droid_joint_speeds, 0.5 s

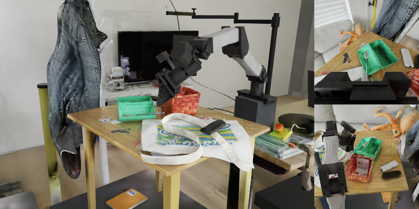R joints 15 149 139 -45 41 45, 601 68 75, 58 -52 -62, -68 -73 -2, 33. Camera 1140 924 367, -50 -82 -28, -85 52 0

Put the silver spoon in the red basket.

[-0.01, 0.01, -0.11, 0.12, 0.00, -0.01, 0.56]
